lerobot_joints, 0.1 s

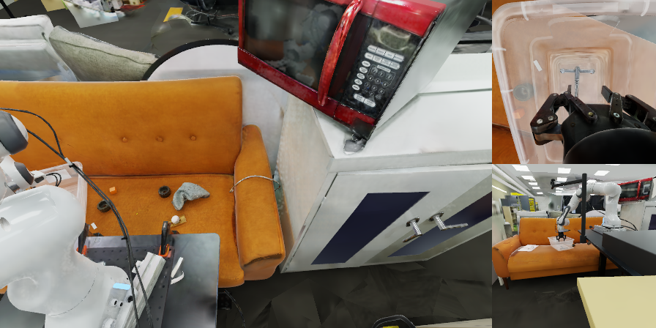R joints 41 78 13 -77 -10 146 34, 362 497 158, -19 -3 -98, -29 96 3, 72. Camera -111 -371 1088, 62 -2 -78, -2 -100 0
{"j1.pos": 40.6, "j2.pos": 77.8, "j3.pos": 12.5, "j4.pos": -77.4, "j5.pos": -9.6, "j6.pos": 145.5, "j7.pos": 34.4, "grip.pos": 83}

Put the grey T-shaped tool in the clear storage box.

{"j1.pos": 39.2, "j2.pos": 61.7, "j3.pos": 13.0, "j4.pos": -93.4, "j5.pos": -8.9, "j6.pos": 143.7, "j7.pos": 36.8, "grip.pos": 100}
